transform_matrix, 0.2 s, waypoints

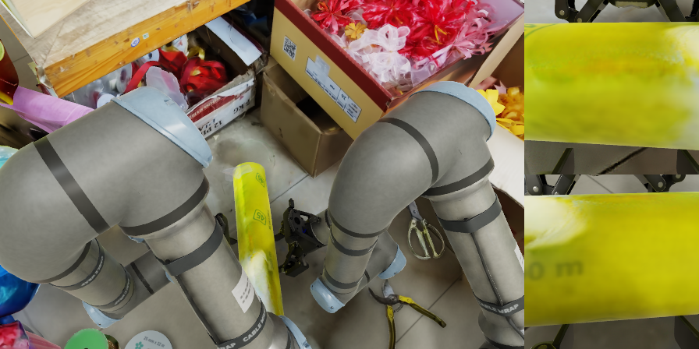R 368 54 55, -8 62 -78, 99 -3 -13, 87. L 365 153 59, -4 -63 -78, -99 -8 12, 87. Camera 47 144 1088, 48 -6 -88, -7 -100 3
right matrix: 0.105 0.991 -0.081 0.368 0.783 -0.032 0.621 0.054 0.613 -0.128 -0.780 0.055; gripper: 0.087
left matrix: 0.134 -0.990 -0.042 0.365 -0.776 -0.078 -0.626 0.153 0.616 0.116 -0.779 0.059; gripper: 0.087

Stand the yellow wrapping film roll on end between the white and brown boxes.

right matrix: 0.155 0.985 0.079 0.385 0.747 -0.169 0.643 0.051 0.646 -0.040 -0.762 0.114
left matrix: 0.187 -0.976 0.115 0.381 -0.744 -0.217 -0.632 0.158 0.641 0.033 -0.767 0.115
